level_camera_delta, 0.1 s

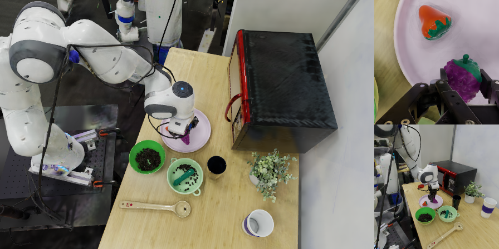R -12 992 469, 0 100 1, 90 0 44, 43. Camera 1056, 0 89 46, 100 -1 0

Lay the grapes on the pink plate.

R514519502499503500460
